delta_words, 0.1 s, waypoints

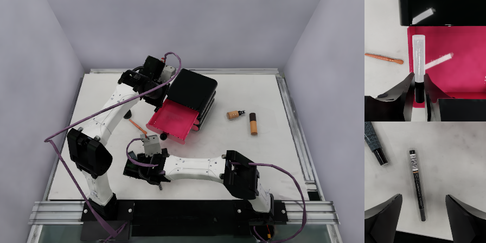R -109 876 305, -11 78 61, 98 -2 21, 58. L -95 740 529, 24 86 46, 89 -1 -45, 14. Camera 965, 0 86 51, 100 0 0

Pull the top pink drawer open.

R left 8 up 2 near 2 tipaway 2 ccw 6 tipleft 2 open 1 L right 15 down 1 near 18 tipnear 1 ccw 1 tipleft 1 close 14
